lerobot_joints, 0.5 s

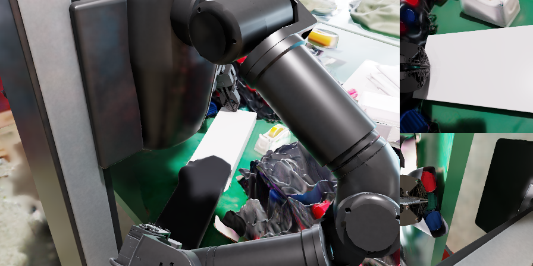R joints -7 -58 132 -115 161 30 74, -69 -124 43, 54 41 -73, -44 88 17, 0. L joints -39 52 -63 -105 -50 -6 -60, 455 152 53, 33 -18 -93, -43 85 -32, 0. Camera -402 -561 716, 57 59 -57, 72 -70 0
{"right_j1.pos": -7.4, "right_j2.pos": -58.1, "right_j3.pos": 132.0, "right_j4.pos": -115.3, "right_j5.pos": 161.2, "right_j6.pos": 29.8, "right_j7.pos": 74.0, "right_grip.pos": 0, "left_j1.pos": -39.3, "left_j2.pos": 51.6, "left_j3.pos": -63.2, "left_j4.pos": -105.0, "left_j5.pos": -49.7, "left_j6.pos": -6.2, "left_j7.pos": -59.6, "left_grip.pos": 0}

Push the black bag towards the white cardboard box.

{"right_j1.pos": -7.0, "right_j2.pos": -56.3, "right_j3.pos": 131.1, "right_j4.pos": -112.9, "right_j5.pos": 161.9, "right_j6.pos": 32.1, "right_j7.pos": 74.7, "right_grip.pos": 0, "left_j1.pos": -39.4, "left_j2.pos": 51.5, "left_j3.pos": -63.4, "left_j4.pos": -104.8, "left_j5.pos": -49.2, "left_j6.pos": -6.8, "left_j7.pos": -59.9, "left_grip.pos": 0}
